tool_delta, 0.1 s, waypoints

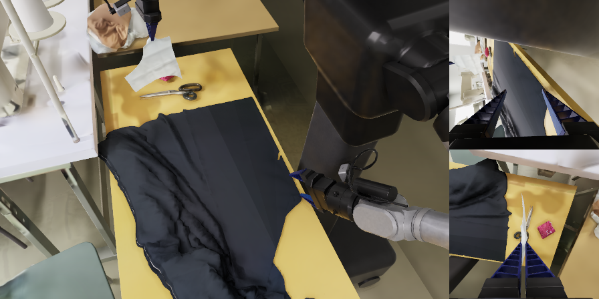R -246 633 1015, -13 99 -7, -47 0 89, 9. L 219 858 576, -46 57 68, 48 81 -35, 80. Camera 904, 0 77 64, 100 0 0

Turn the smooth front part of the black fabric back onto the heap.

R500501500499501501491 L500502500499500500501
